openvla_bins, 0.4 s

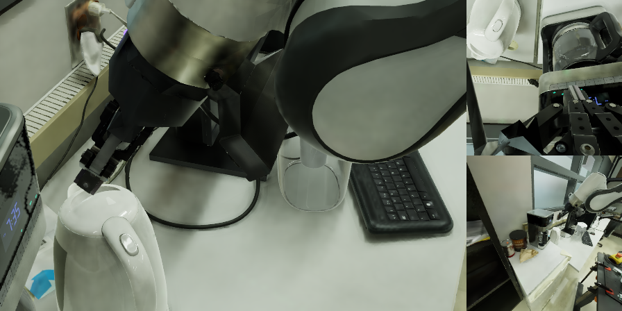R -124 19 613, -51 61 61, -26 57 -78, 0. Camera 711, 0 -80 -60

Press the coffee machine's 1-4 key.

109 154 149 128 128 128 0
